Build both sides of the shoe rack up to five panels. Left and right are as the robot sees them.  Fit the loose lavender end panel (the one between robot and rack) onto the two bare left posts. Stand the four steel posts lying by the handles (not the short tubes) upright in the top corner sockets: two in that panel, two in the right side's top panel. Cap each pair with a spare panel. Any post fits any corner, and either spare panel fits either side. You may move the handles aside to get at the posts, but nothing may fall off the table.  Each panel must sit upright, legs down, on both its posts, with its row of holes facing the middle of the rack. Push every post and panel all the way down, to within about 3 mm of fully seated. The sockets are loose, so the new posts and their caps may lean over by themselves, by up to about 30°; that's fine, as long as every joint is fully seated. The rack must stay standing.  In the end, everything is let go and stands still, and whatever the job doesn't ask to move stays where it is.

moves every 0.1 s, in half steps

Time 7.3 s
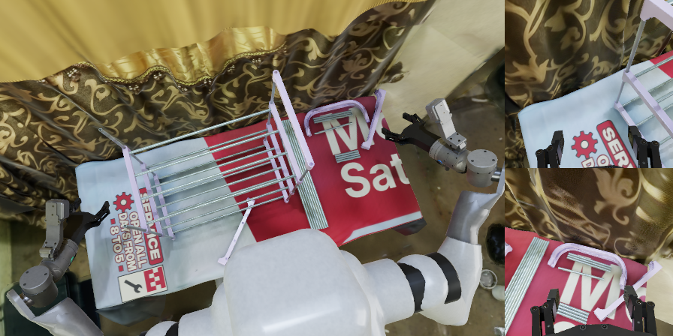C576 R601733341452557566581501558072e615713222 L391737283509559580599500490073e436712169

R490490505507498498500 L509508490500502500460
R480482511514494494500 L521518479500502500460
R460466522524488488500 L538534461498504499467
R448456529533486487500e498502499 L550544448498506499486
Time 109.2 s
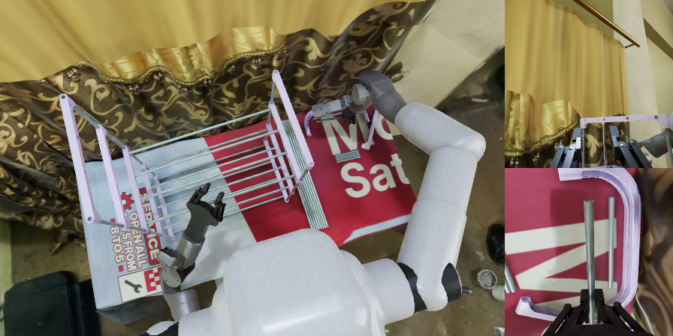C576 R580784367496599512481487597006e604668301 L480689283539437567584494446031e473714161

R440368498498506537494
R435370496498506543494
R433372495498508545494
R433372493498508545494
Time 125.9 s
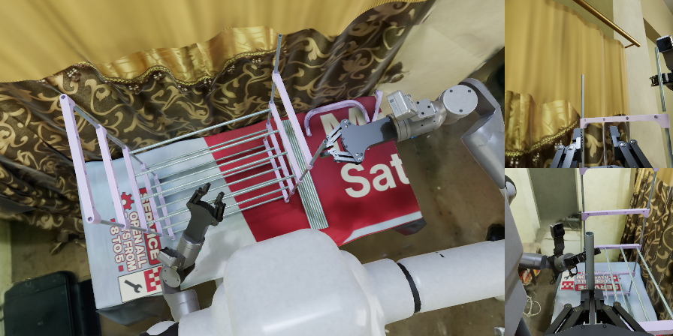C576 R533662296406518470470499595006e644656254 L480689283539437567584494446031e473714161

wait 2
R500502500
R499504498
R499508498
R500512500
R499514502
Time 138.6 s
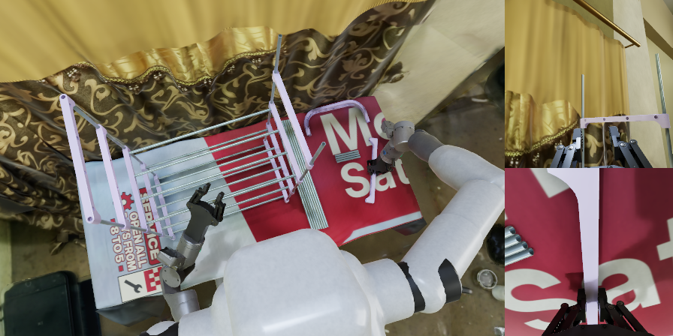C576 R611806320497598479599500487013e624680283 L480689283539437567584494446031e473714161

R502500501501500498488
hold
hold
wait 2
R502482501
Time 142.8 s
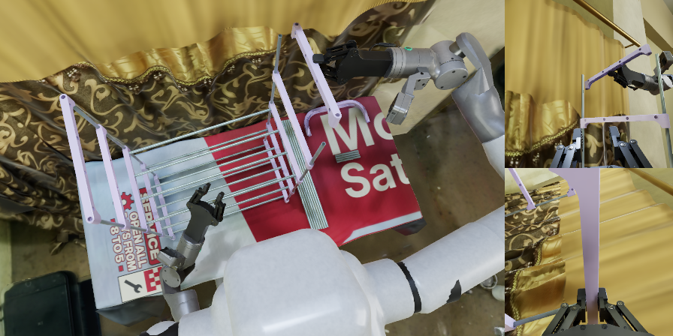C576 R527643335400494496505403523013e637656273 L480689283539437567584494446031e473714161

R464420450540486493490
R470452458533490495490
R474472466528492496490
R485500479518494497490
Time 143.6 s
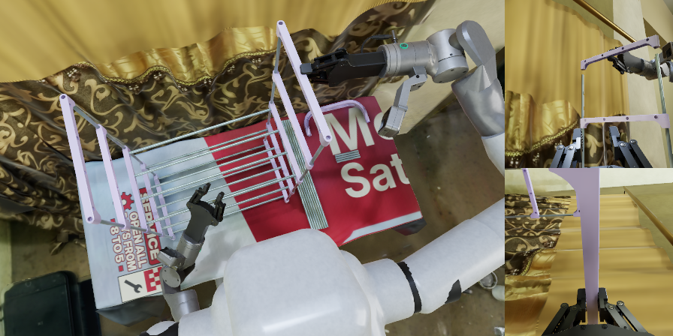C576 R521638327401501488499400500013e635655276 L480689283539437567584494446031e473714161

hold
R501502502e500502500
R504510507499502502490e501504498
R504516509e501504496
R503510505e501502498
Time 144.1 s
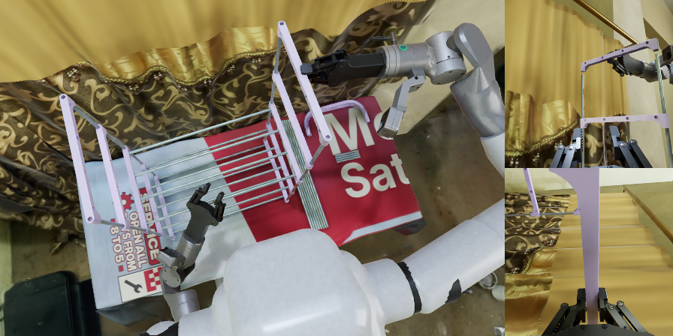C576 R521639327401500488500400500013e635656275 L480689283539437567584494446031e473714161

R501504502
hold
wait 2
R500504500
R500508500
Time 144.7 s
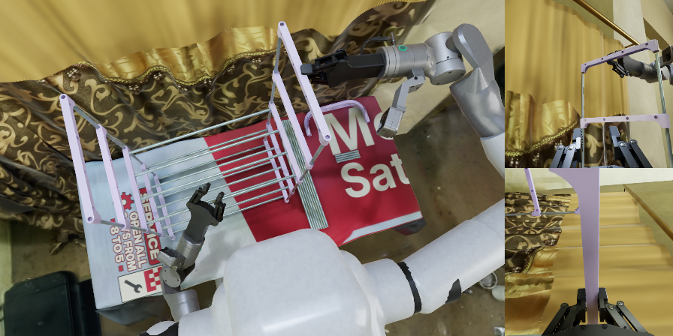C576 R521640328401500489500400500013e635656275 L480689283539437567584494446031e473714161

R500510500
R499512498
R499510498
R499510498
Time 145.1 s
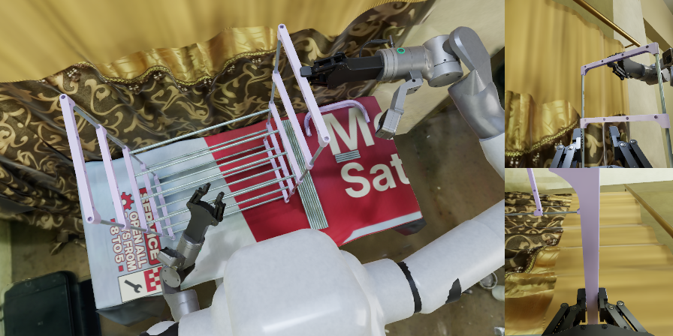C576 R521642328401500489500400500013e635656275 L480689283539437567584494446031e473714161

R500510500
R500510500
R500510500
R500512500
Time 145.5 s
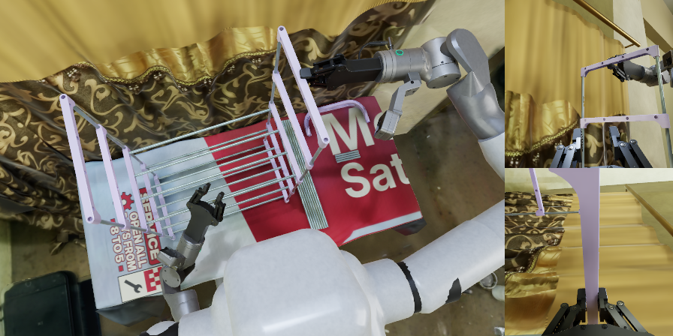C576 R522644328401500489500400500013e635657275 L480689283539437567584494446031e473714161

R498512499
R499512498
R499512498
R501510498
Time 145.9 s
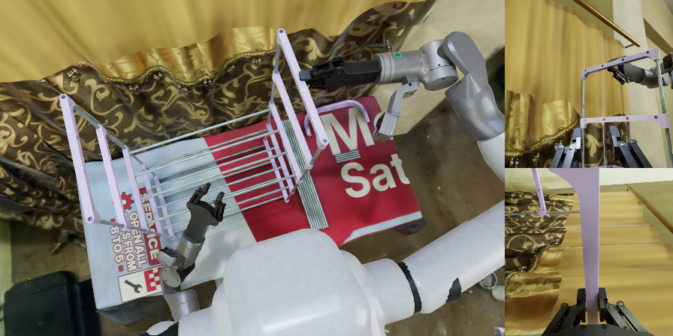C576 R521646328401500489500400500013e636657275 L480689283539437567584494446031e473714161

R498506499
R498506499
R498506499
R498506499
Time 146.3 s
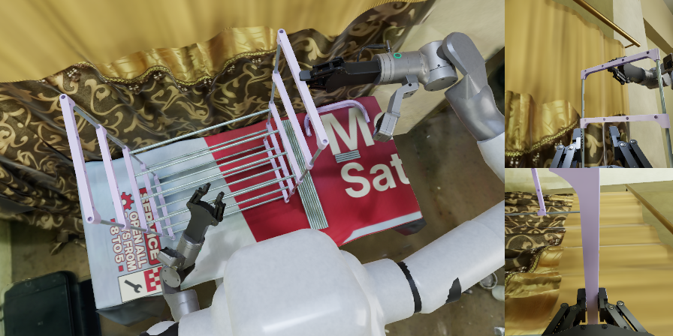C576 R521646328401499489501400500013e636657274 L480689283539437567584494446031e473713161

R498506499
R498504499
R500504500
R500504500
R500504500
R500504500
R500504500500500500519 L496508486498498501500
R500504500500500500519 L489514474496498501500
R516502501500500500515 L483524464496496501500e457468461
R535492502 L482530462497494503500e446466462
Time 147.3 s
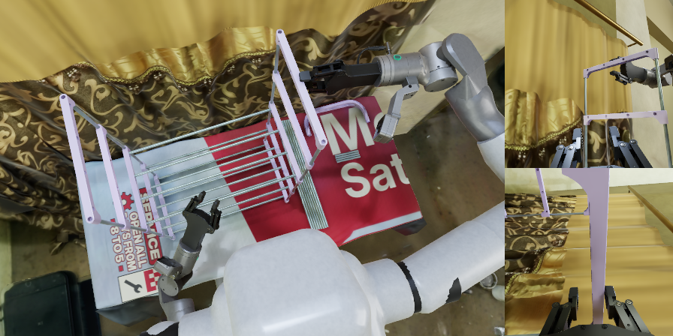C576 R523647327401500488500400500030e636657274 L477692278537438569586494449031e470710157

R552484513 L490532468497498503520
R560478515498504499500 L492524477498498501520
R540470522498512493500 L495514490498498501513
R515466527495518488500 L499506498
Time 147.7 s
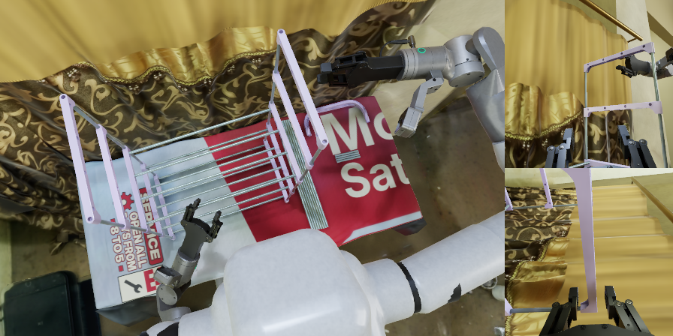C576 R532645331400505493495400503030e638655270 L476696274537440571586494450050e466707153

R483464524494520486500 Le478496498
R462466523494522484500 Le476496497
R466470515494516484520
R482474513494512484520
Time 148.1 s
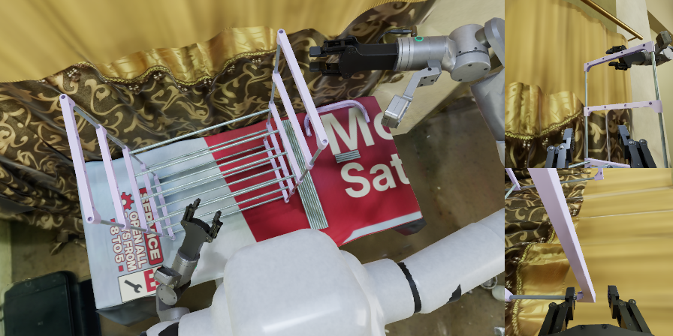C576 R527642336402519506482402511042e637654272 L476696274537440571586494450050e464706153

R513484512495504488513
R538492507495498495500
R555500510496496499500
R560506507496492499500
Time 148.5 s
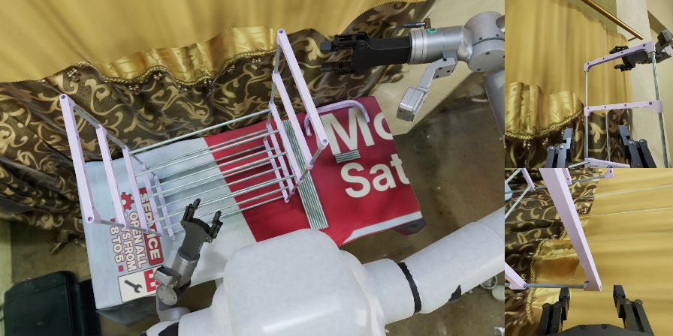C576 R534642337403525502476404514049e637653272 L476696274537440571586494450050e464706153

R548506506498494499500
R536502506498498501500 Le485498500
R518498503 Le487498501
R507496504
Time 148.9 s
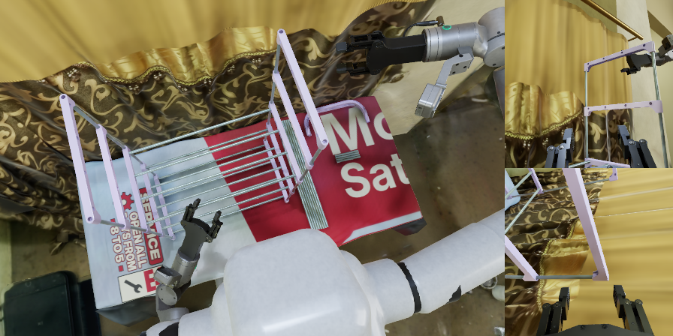C576 R540644337403525500475404515049e637653272 L476696274537440571586494450050e462706153

R502494501
R502494501
R500494500
R499494502
R500496500
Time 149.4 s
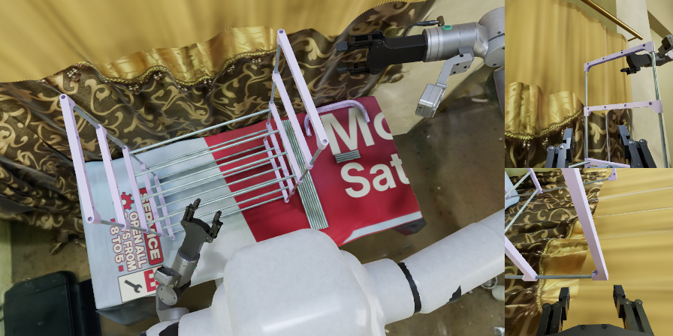C576 R540643337403525500475404515049e637653271 L476696274537440571586494450050e462706153

hold
hold
hold
hold
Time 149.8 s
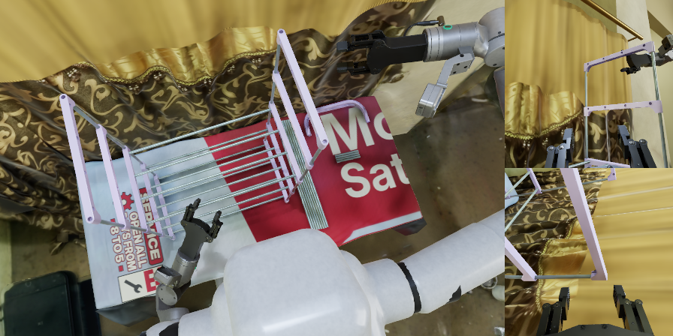C576 R540643337403525500476404515049e637653271 L476696274537440571586494450050e462706153

hold
hold
hold
hold
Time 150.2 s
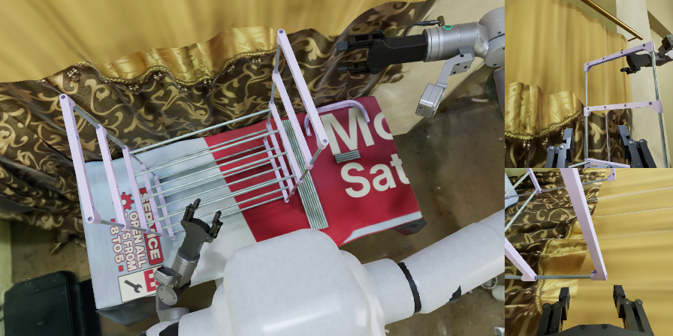C576 R540643337403525500476404515049e637653271 L476696274537440571586494450050e462706153

hold
hold
hold
hold
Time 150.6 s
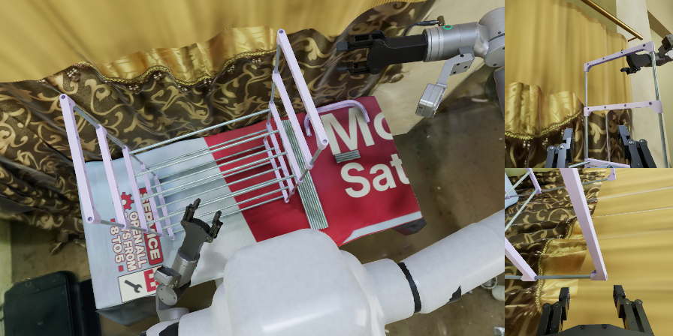C576 R540643337403525500476404515049e637653271 L476696274537440571586494450050e462706153

done
